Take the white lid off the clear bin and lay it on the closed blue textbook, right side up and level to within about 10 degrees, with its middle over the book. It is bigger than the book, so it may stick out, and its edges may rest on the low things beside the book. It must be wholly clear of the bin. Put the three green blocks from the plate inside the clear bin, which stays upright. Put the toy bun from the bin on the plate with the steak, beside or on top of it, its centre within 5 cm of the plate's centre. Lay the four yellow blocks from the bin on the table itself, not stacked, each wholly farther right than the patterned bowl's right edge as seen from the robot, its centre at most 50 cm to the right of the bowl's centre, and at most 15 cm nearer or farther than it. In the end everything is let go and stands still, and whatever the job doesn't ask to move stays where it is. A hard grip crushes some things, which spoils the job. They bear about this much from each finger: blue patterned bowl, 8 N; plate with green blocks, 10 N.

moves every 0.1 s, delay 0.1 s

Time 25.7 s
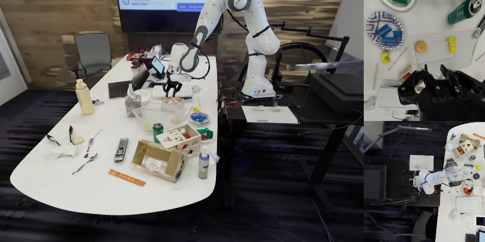C533 R475662573481598494412480457047e565517576

R426545457491494502500
R427547457492494501500
R427547456492495501500
R435544460493495501500
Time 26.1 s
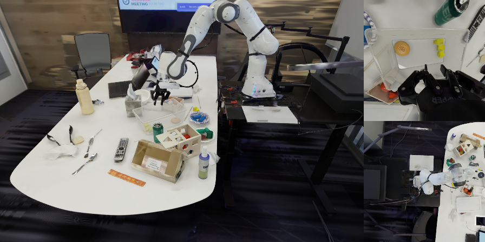C533 R455673563478597486416474453047e553532577

R442541463494496501500
R462539472495497501500
R478537479497498500500
R489526485497498499500
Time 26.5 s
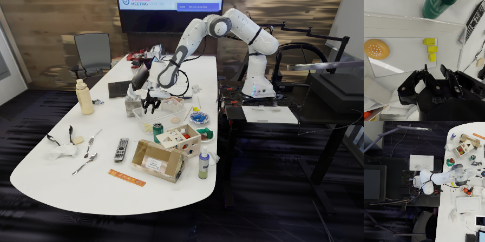C533 R441685555477595482418471452047e545549576

R493514488
R494503489
R495498490
R497496490
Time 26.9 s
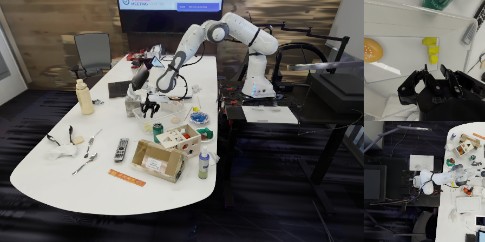C533 R440690554477595481418470451047e543556576

R500498491
R501500494
R502501497
R502502499
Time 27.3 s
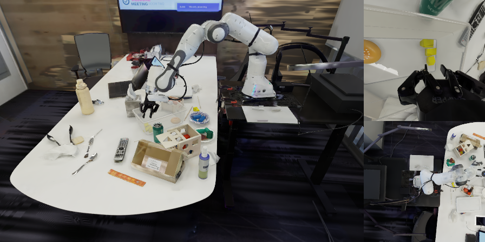C533 R439689552477595479418470451047e543556576

R501502500
hold
hold
hold
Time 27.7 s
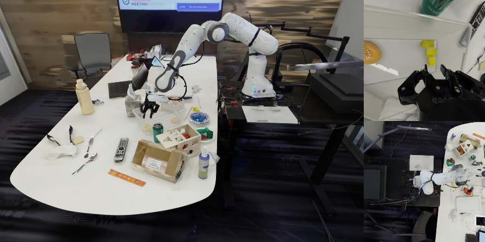C533 R439690552478595479418470451047e543556575

hold
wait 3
R497505499
R495511497
R492517495
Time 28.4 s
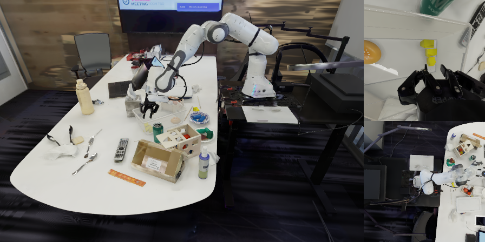C533 R439690552478595479418470451047e542557575

R491521493
R490522494
R490522494
R491520496
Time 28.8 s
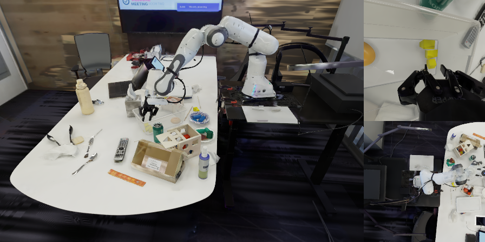C533 R438695550478595479419470450047e542562574

R492517497
R495515499
R499513500
R500508501
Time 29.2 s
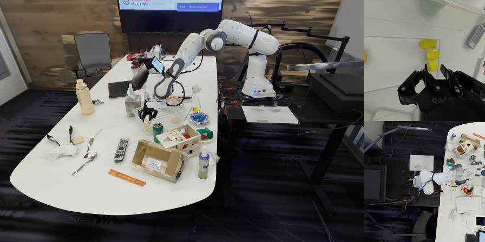C533 R437700549478595479419470449047e541568573

R499504501
R498501500
R497500500
R498500500
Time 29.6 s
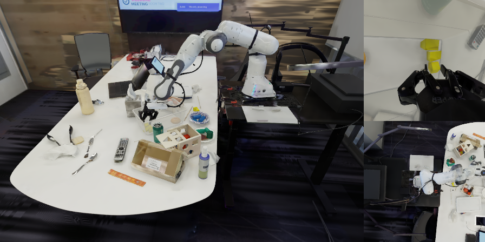C533 R437702549478595479419470449047e541569573

R498500500
R498501500500503500460
R499501500500502500460
R499501501501501500460
R499501501501500501465
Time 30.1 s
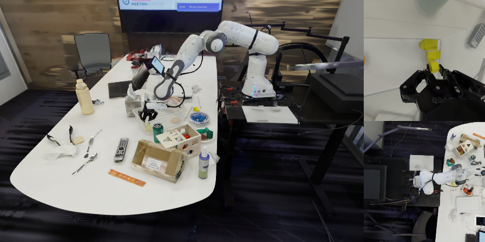C533 R436702549478595479418470451033e541569573

R500501501501500500470
R502503501501500500471
R502503501501500500471
R502503501501500500471
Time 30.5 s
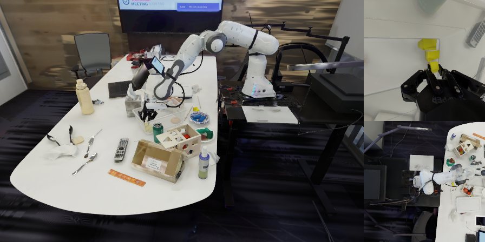C533 R436701549478595479418470452029e541569573

R502503501
R502503501
R502503501
R502503501
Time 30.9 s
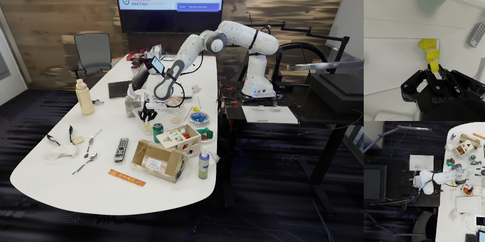C533 R436701549478595479418470452029e541569573

R502502501
R502502501
R502502501
R504495501
R506488502
R510472504
R515456507500499500490
R527439514500496499490
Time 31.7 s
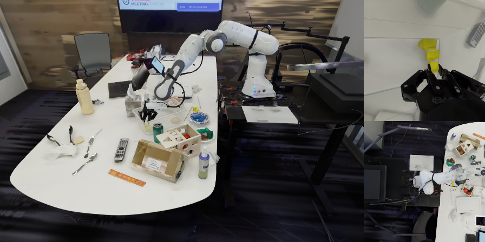C533 R436700549477595480418470452027e541567573

R539426519501493498475
R555422530501490497475
R567423538501487496475
R577429545501485495490
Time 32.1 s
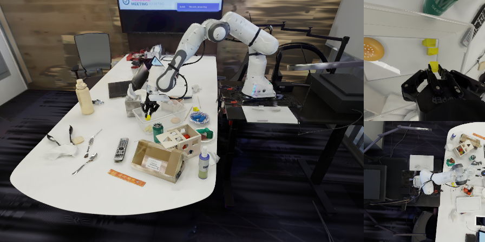C533 R442686555478596481420471447026e544551576

R584433549501484495490
R588438550501482495490
R590442550501481495490
R592448551501480495490
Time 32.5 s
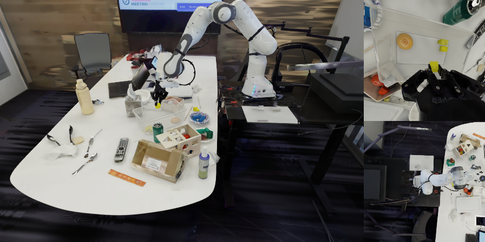C533 R459672570483597482426476437025e553531584

R592454551501480495490
R593464552501480495490
R592473553501481496490
R586495549501482496490
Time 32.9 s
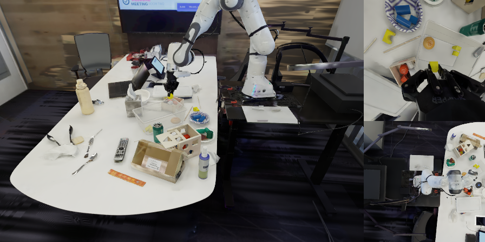C533 R480664588490598483436481425025e564517593

R580514545501483497490
R559542531501485498490
R538565518501487499490
R515572505500490500490
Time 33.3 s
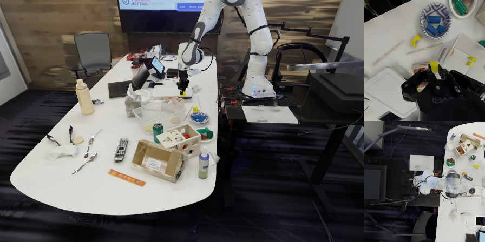C533 R501671603497599485447485417025e567515600

R498574498499493500490
R488561496498496501490
R483548497498498502490
R485533499498498503490
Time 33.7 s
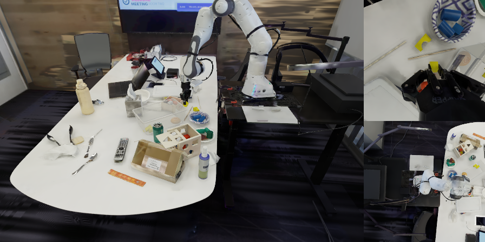C533 R504692603500599486451488414025e555528604

R488522500497498503490
R494512500497498503490
R500506501497499502490
R500500500498499502490
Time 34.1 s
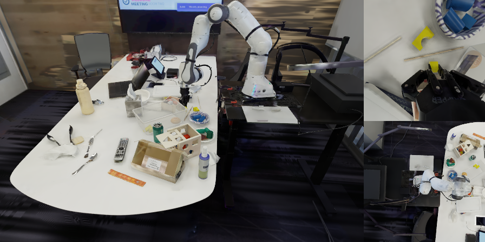C533 R503701603500599485451487414026e550537606

R501499500
hold
hold
hold
hold
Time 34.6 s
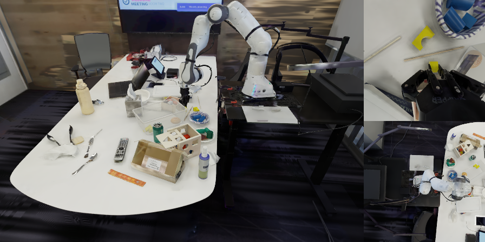C533 R502701604499599485451487414026e550537607

R501499500499499501522
R501499500499499501522
R501499500499499501522
R501498499500499500514
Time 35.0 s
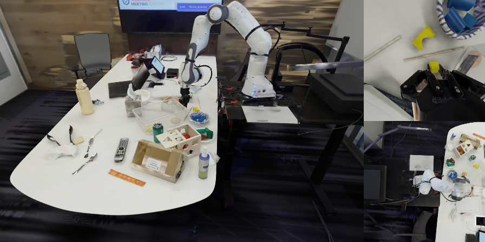C533 R503702604498599484452485413037e550537608

R499496499500500500506
R498495499
R498495499
R498495499
R499495500
R499496500
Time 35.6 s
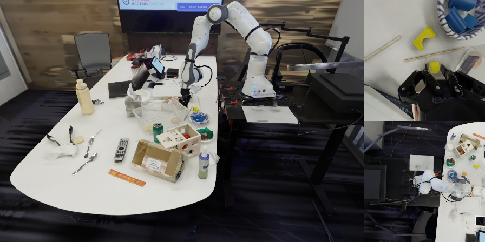C533 R503702604498599484452485413047e550538609

R501497499
R502498499
R503499500
R504500500
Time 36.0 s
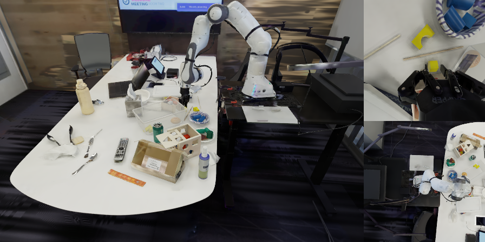C533 R502701603497599484453485413047e551537609

R504500501
R503500501
hold
hold
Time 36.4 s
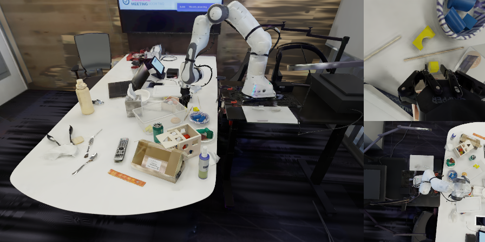C533 R503701604498599484453485413047e551537608

hold
hold
hold
hold
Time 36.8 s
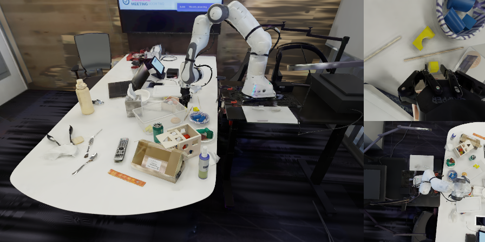C533 R503701603498599484452485413047e551536608

hold
R502489500
R505478499
R507454499500499500522
R509434499500499500522
R506417497500500500519
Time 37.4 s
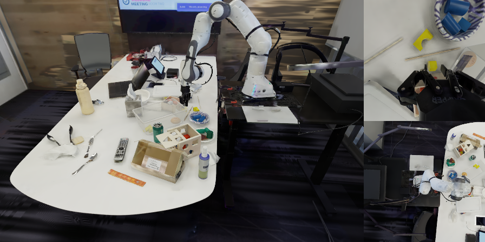C533 R503695603498599484452485413053e554531607

R503406494500501500511
R491413482499504500500
R481424471499506500500
R464458455499510499500
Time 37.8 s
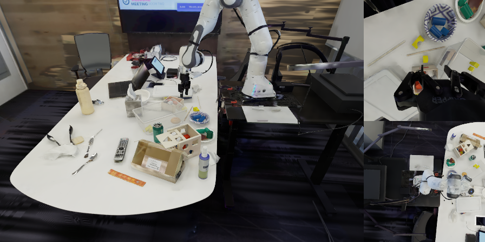C533 R501671601498598482450484415069e566515600

R450489445499512498500
R441518441499515497500
R434537443498517496500
R432546445498518496500
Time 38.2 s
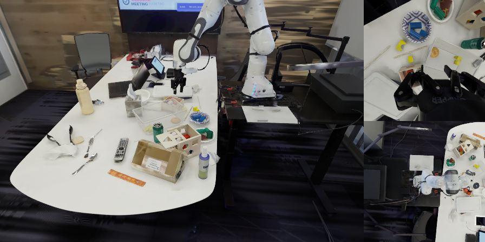C533 R490661583496598480439482423069e569512591

R430549446497519496500
R429548444497519496500
R428546441497519497500
R429543440497518498500
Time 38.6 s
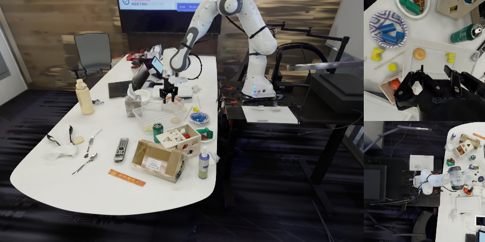C533 R473670565497598479425484436069e557524583

R430543439497517498500
R438543448497514498500
R444545457498511499500
R461546472498507500500
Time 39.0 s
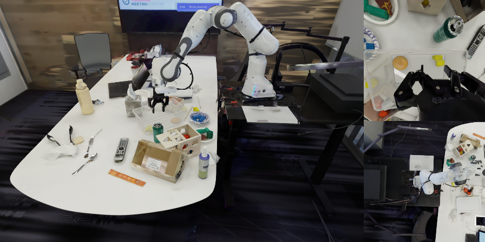C533 R458678546496597477415484450069e550539573

R475546483499505500500
R485536493499503500500
R488525498
R488516501
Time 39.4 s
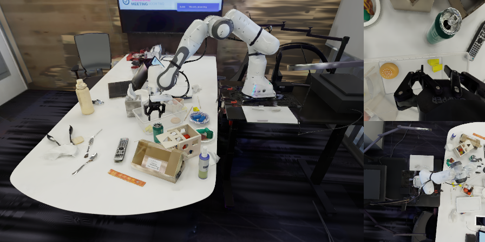C533 R453687540496597477413485453069e546550569

R488511501
R490510501
R492510501
R495508501
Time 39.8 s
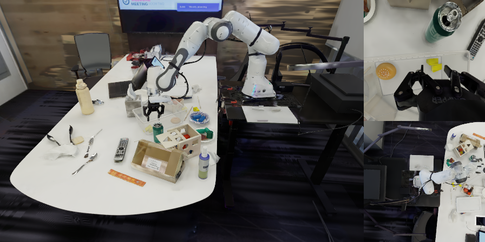C533 R451689540495597477413484454069e545552569

R497505500
R498502500
R500499500
R501497500
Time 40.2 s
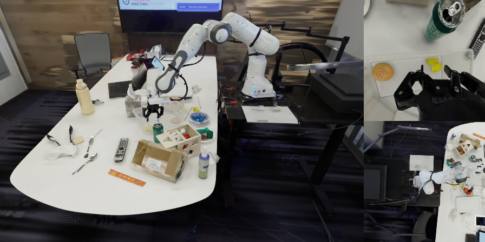C533 R450691540494597477412484455069e544555569

R502497500
R502498500
R502498499
R502498499
R503498499
R502498499
R502498500
R502498501
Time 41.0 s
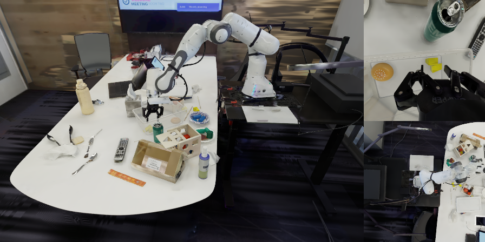C533 R450691540494597476412484455069e544555569

R502498501
R500504498500499500500
R499511496500498500500
R497517494500497501500
R494523494500496501500
R491527494500497501500
R490529495500497502500
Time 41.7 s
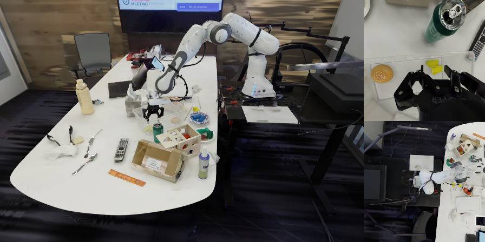C533 R451693539495597475413484454069e544556569

R490528495
R490526496
R493522498
R497520500
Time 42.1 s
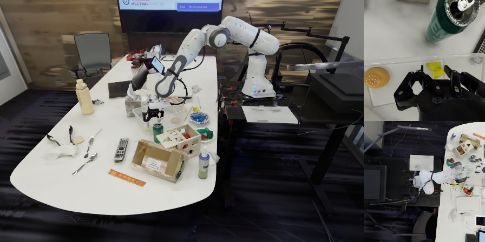C533 R451699537496597475413484453069e543561569

R497516500
R495512500501499503500
R493509500501499503500
R492508500501499503500
